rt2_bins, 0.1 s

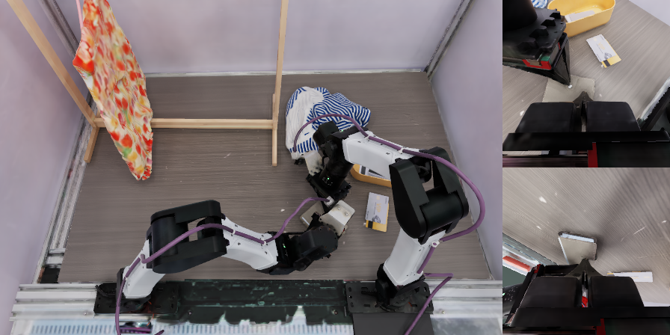R 221 -178 40, -15 21 -97, 61 -75 -26, 0. L 168 -187 39, 64 -63 -44, -69 -72 3, 0. Camera -172 0 960, 50 2 -87, 0 -100 -3

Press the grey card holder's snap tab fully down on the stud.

0 128 128 128 128 128 128 255 128 128 128 128 128 128 255
